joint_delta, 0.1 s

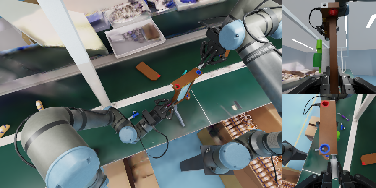R joints -65 -82 -86 -107 114 258, 374 -240 423, -24 36 -90, 82 57 1, 15. L joints -134 -100 -141 -95 -81 175, 268 -124 267, 52 -74 42, -82 -57 1, 18. Camera -80 39 1008, 46 1 -89, -1 -100 -2

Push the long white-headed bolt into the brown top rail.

R504503497503501504485 L500500500500500500482
